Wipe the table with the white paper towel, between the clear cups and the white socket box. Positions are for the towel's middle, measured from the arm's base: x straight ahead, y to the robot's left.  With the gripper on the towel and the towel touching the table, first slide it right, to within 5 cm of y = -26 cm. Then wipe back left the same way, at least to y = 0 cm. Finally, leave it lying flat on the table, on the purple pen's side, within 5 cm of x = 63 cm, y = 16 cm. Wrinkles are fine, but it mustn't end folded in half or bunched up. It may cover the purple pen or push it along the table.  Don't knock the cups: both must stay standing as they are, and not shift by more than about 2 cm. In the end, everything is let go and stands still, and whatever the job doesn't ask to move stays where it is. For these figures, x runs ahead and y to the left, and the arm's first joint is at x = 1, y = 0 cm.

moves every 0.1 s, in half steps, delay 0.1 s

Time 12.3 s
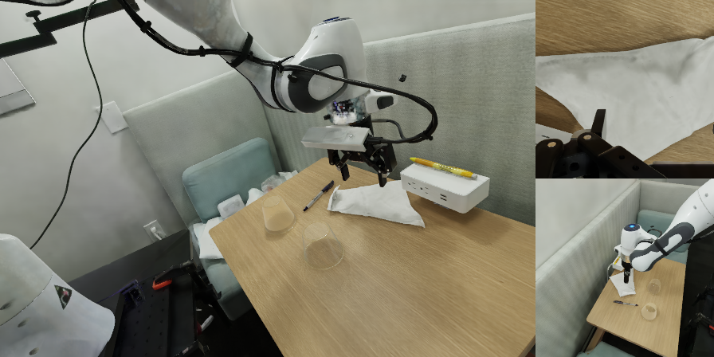C529 R525597381500600500429500570088e442459340

hold
hold
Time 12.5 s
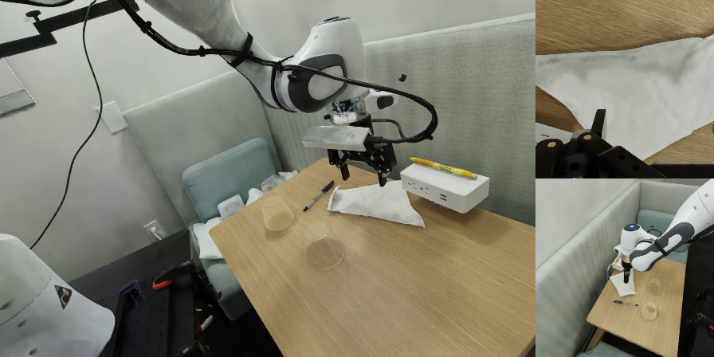C529 R525598382500600500429500570088e442459340

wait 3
R502530505506500494500
R502554508510500490500
R501560507512500491500
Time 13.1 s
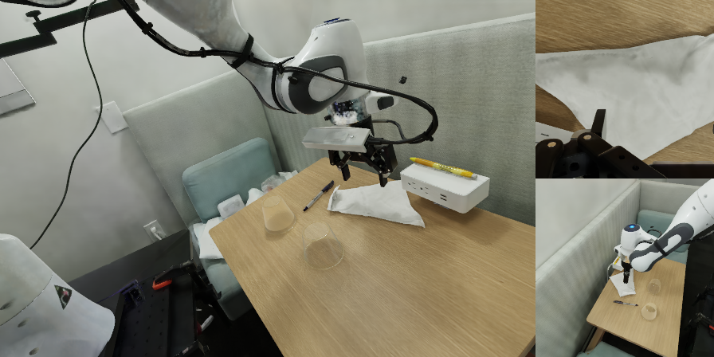C529 R526599382501600501429501570088e443460341

R494564503512500491500
R494554503511500492500
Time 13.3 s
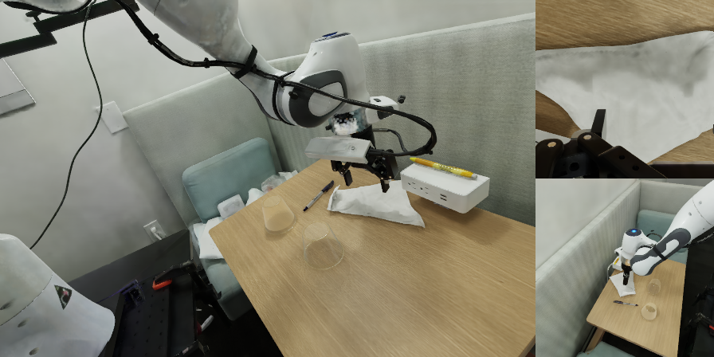C529 R526604383504600503429501570088e444463341

R495544502511500492500
R493534501510500494500
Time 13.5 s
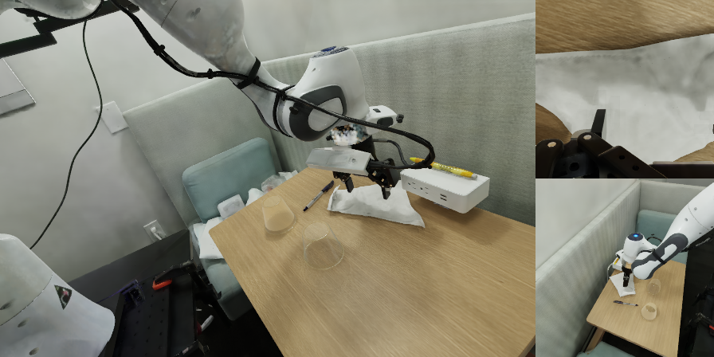C529 R527609383507600505429501570088e446465342

R492526502510500494500
R492520502509500496500
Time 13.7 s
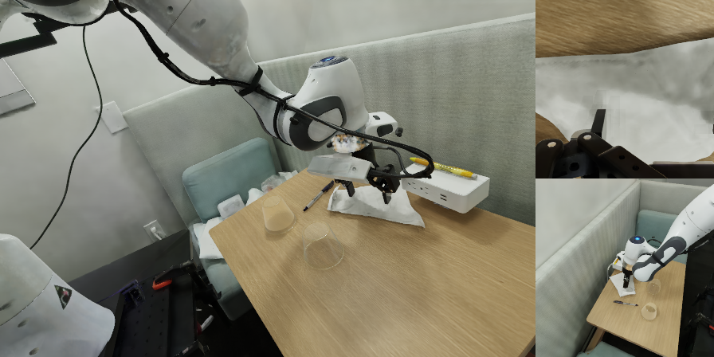C529 R527612383509599506429502570088e447467341

R492516502509500496500
R490516501508500498500
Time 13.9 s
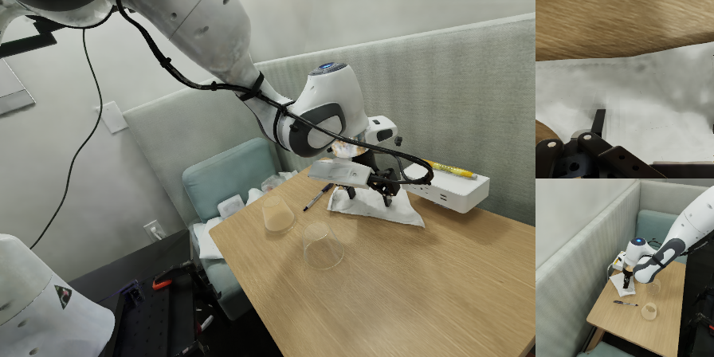C529 R527613383510599508429502570088e447468341

R489518503508500498500
R487522502508500498500
